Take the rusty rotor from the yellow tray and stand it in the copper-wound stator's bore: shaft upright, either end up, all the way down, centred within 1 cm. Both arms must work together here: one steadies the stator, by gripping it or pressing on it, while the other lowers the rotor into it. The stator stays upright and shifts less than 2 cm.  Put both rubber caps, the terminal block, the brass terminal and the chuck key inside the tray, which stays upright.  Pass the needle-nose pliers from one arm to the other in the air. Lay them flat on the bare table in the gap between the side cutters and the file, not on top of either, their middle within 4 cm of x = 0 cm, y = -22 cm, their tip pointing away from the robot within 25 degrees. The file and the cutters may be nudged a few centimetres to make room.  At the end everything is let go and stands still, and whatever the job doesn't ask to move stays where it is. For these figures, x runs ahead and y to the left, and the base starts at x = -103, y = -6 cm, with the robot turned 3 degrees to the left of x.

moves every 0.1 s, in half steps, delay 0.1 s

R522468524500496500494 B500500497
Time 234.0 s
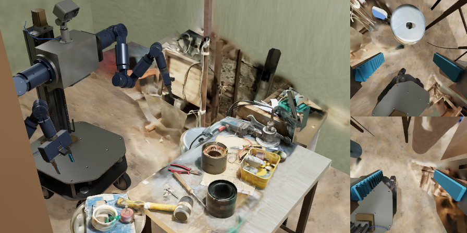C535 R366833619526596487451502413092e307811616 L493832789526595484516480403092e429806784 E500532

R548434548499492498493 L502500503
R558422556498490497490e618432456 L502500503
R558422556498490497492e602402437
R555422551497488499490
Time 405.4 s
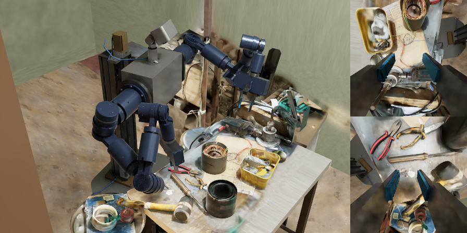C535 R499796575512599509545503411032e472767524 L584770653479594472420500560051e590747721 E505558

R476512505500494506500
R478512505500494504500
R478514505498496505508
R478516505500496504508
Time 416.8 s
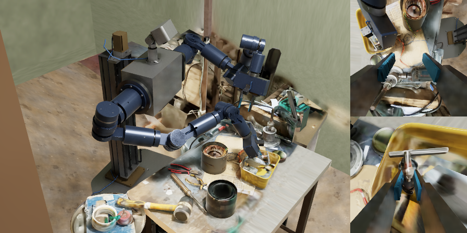C535 R604818617551586503490509401021e502766589 L584770653479594472420500560051e590747721 E505558

hold
hold
hold
hold
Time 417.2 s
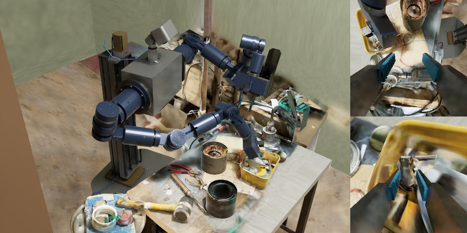C535 R604818616551586502490509401028e502766589 L584770653479594472420500560051e590747721 E505558

hold
R494482500
R487464501
R483438501
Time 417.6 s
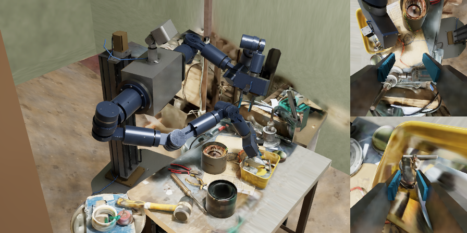C535 R603816617550586502491508401028e502766589 L584770653479594472420500560051e590747721 E505558

R483418496
R466416490
R450422488
R441428483
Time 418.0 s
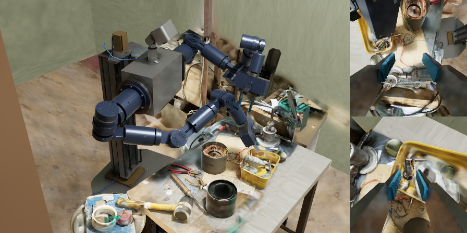C535 R595797616550586502491508401028e503765587 L584770653479594472420500560051e590747721 E505558

R435432479
R437432478
R438430480
R464462491
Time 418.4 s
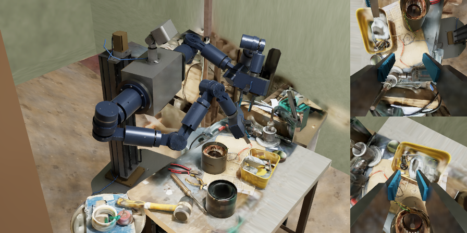C535 R581782611550586502490508401028e503766584 L584770653479594472420500560051e590747721 E505558

R491494499
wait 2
Le500502500
L501504502502496499500e500504500
L499508503503492501500e501506502
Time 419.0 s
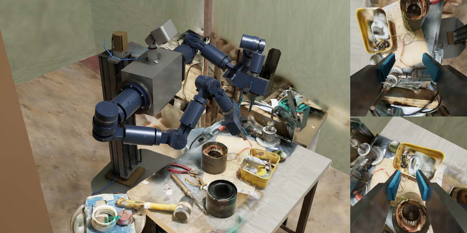C535 R580780611551586502490509401028e503766586 L584770653480594472419500559051e590748721 E505558

L500510504505488502500e501506502
L500514504508484503500e500506500
L498516505508482503500e501510502
L497518508508480503500e501514502
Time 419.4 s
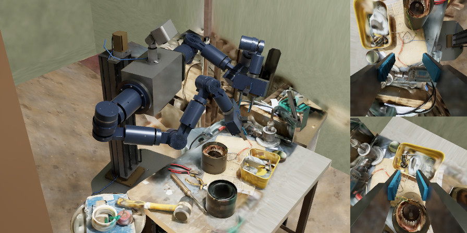C535 R580780611551586502490509401028e503766586 L583773654480595474414496551051e590749721 E505558

L497522510510476503500e499516503
L497524510510472503500e499514503
L497526510510470503500e500516504
L496528512512470504500e499516503
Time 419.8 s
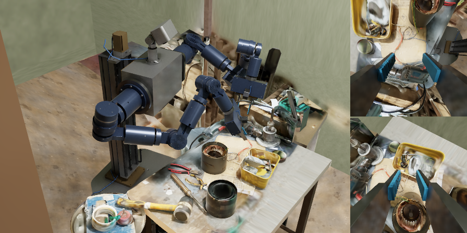C535 R580780611551586502490509401028e503766586 L583777656483596477406491531051e590751721 E505558

L495528513512468504500e499516503
L495530513512464502500e499518503
L495532515512464502500e499520503
L493532514512462504500e497518503
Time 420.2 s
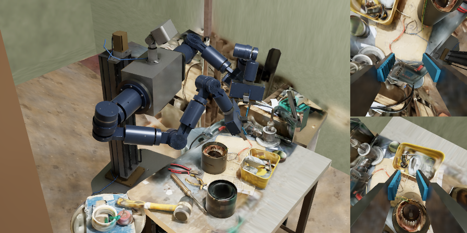C535 R580780611551586502490509401028e503766586 L582784659486598483401486500051e590756722 E505558

L491532515512460504500e497518503
L492532516512460502500e497520503
L492532516513460499500e496520502
L490532517513460499500e496520502
